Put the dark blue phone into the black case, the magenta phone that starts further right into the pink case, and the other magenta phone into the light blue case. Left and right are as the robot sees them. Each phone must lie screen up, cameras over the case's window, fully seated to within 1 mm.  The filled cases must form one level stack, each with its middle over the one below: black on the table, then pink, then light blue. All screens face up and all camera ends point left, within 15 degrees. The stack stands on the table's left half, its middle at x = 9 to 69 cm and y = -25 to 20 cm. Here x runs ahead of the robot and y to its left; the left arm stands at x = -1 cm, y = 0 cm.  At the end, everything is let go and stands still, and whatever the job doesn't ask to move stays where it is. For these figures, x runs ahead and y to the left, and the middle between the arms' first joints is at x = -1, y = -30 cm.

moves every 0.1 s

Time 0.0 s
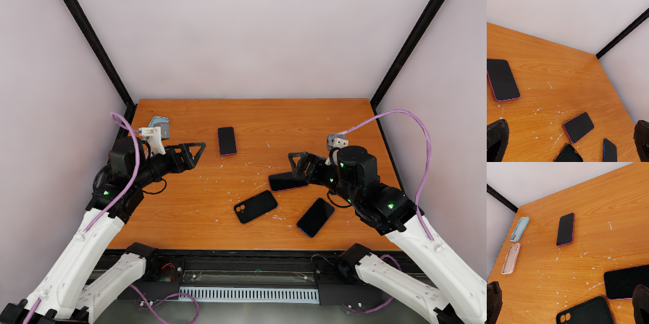C558 R534644344458547577584553514089 L462641353562531572572440464089

R507510498495504499500 L507511498495503501500
R514519496489507497500 L515522496491507503500
R526536493479513494500 L528543492483513508500
R536549491471518491500 L538557488478518511500
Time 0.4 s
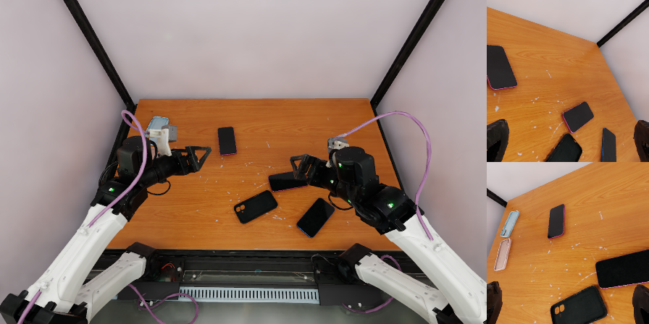C558 R538650342463556574586552504089 L467648351565540564571439465089

R546561488463522487500 L547571484474524519500
R553565485458523484500 L550574482474529523500
R553561483458521482500 L551571481478533528500
R550556481459518482500 L551566481483535531500
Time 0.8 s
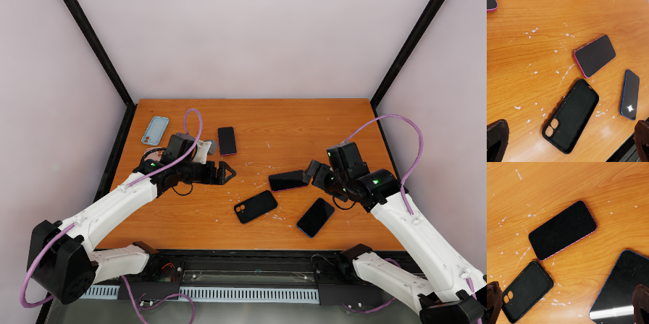C558 R553673340489587548589530466089 L484676346563572528576447463089

R541546480464512485500 L550566480488538535500
R536536482469508487500 L546567481493540539500
R528524487477505489500 L540557484499540540500
R521516491482502491500 L535547486503541541500
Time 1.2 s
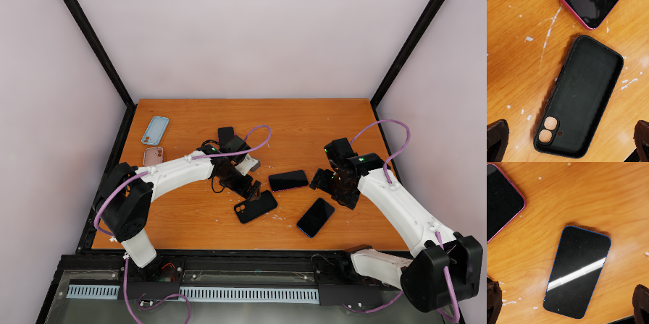C558 R563688335504598517586505450089 L502698340538593498571470437089

R513505495490500494500 L526530488506537537500
R509497498495499495500 L518517490508534533500
R507493500499499496500 L504509492508527528500
R506491501500499497500 L497504494506522524500
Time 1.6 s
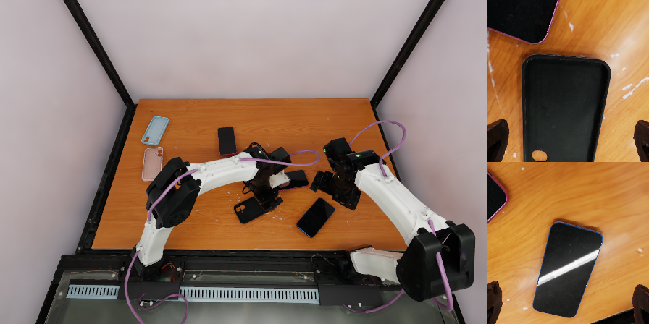C558 R564690334505599511587501450089 L514705336510599498551493414089

R506492501500499497500 L490501497504514517500
R506492501500499497500 L487500499502508512500
R505493501500500497500 L487499499500504508500
R504496500 L490498500499502506500
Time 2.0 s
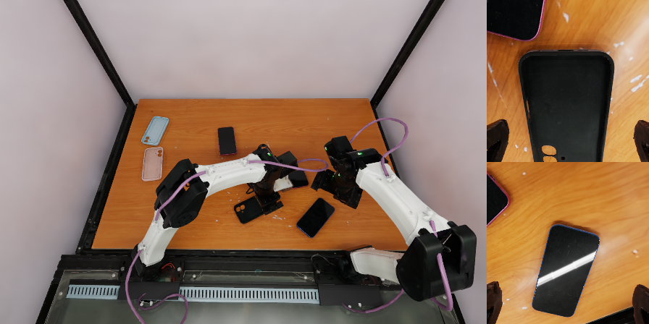C558 R565688334507599512587500451089 L512706335501600501544500410089

R503499499 L493498499499502504500
L495498500499501503500
L495499500
L497499500
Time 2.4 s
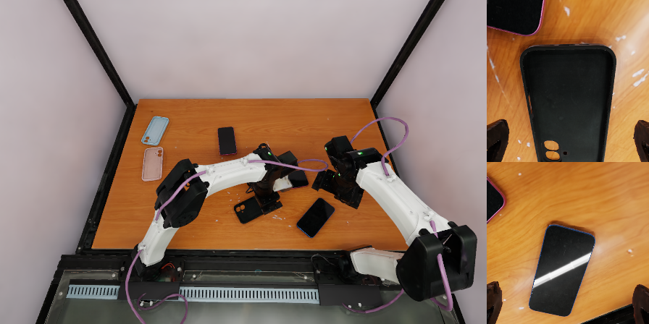C558 R566688334508599511587499451089 L511705335499600501543501410089

L498500500
hold
hold
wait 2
R498502499500492501500 L499507501500498500500
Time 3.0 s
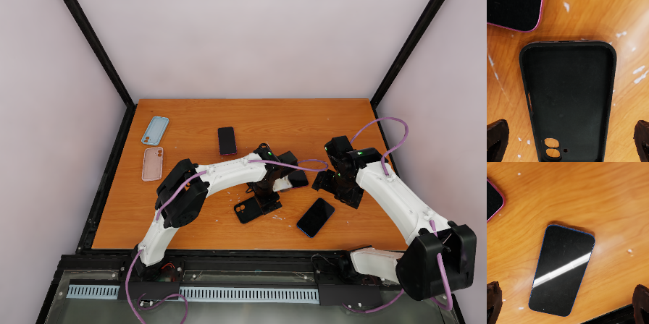C558 R566688334508599511587498451089 L511705335498600500542501409089

R497504498500484501500 L498514501
R495508496499470501500 L498517501
R492512492498459501500 L497520500
R489517490497447502500 L498519500
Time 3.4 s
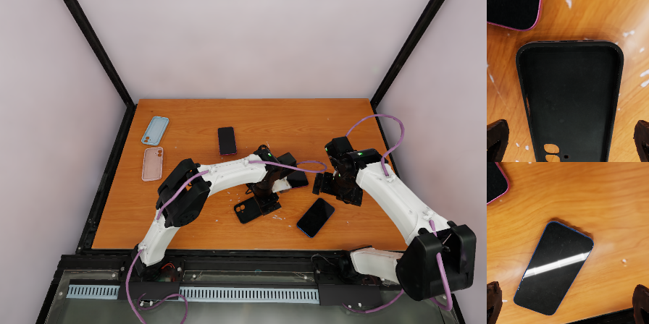C558 R566690333507599511596496474089 L510708335497600500543501410089

R487519488497439503500 L499516500
R485519489497433503500 L499514500
R485519489497431503500 L499514500
R484519489497429503500 L499514499
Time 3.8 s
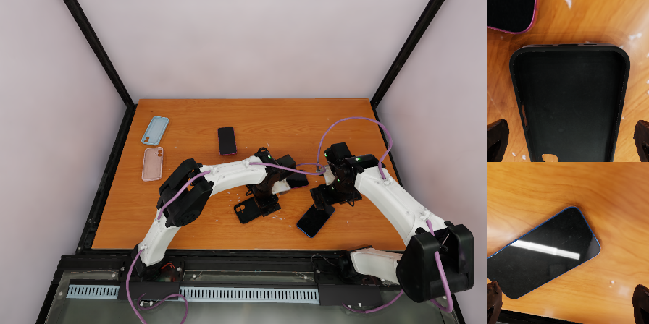C558 R564694329502600508595496531089 L511710335498600500543501410089

R484520489497429503500 L498514499
R484520488497428502500 L498512499
R483521487496428502500 L498510499
R482521486497427501500 L498509500
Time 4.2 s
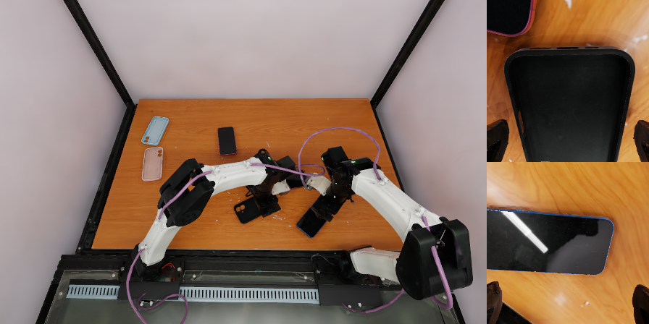C558 R562698327499600504558497582089 L511712335498600500543501410089

R482520485497427501500 L498508499
R483519484497427501500 L497508499
R484518484497428501500 L497507499
R486517485497431500500 L497507499
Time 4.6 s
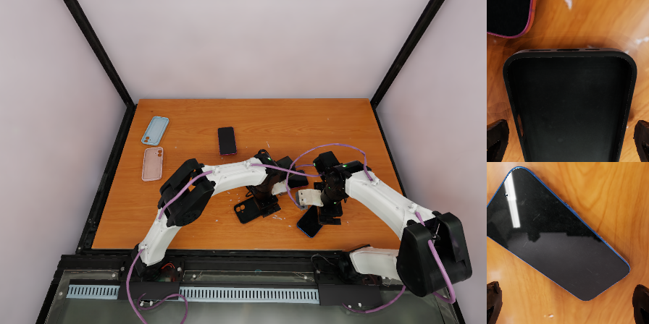C558 R559702324499600501495499600089 L511713335498600500543501410089

R487517485498434500500 L498506499
R489515486498442500500 L499503500
R491514486498449500500
R493512487498460500500
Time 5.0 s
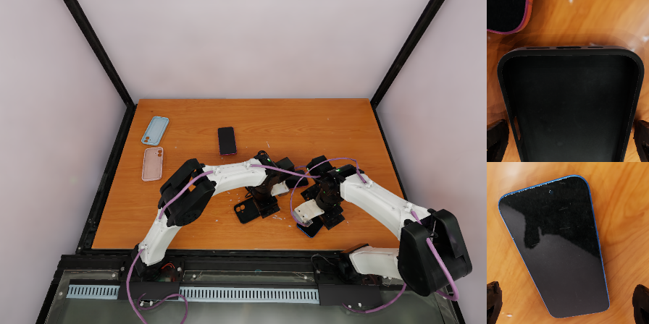C558 R557704323499600501445499584089 L510714335498600500543501410089

R494512488498467500500
R496510489498478500500
R497509490498486500500
R498508490498492500500
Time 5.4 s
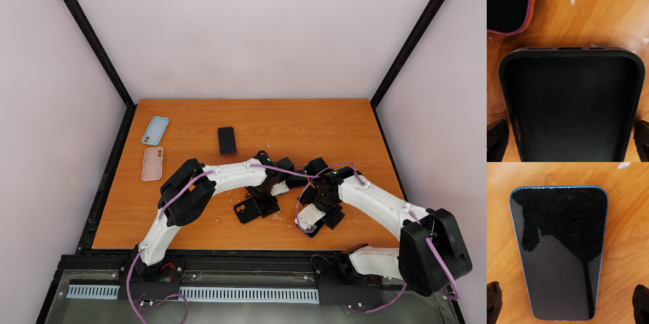C558 R556705322500600501430499571089 L510714335498600500544501410089

R499507490497495500500
R499507489497496500500
R499507489497497500500
R499506490497498501500
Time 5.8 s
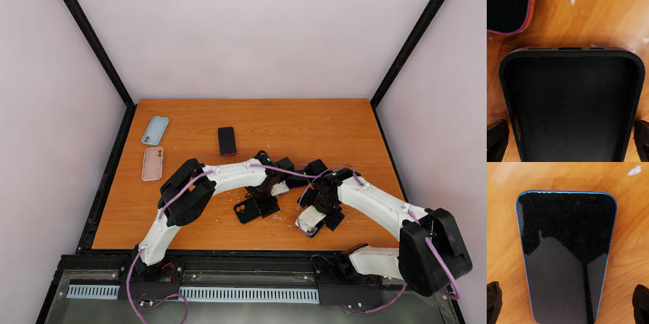C558 R557706321501600500428500569089 L510714335498600500544501410089

R498504494
R498501498
hold
hold
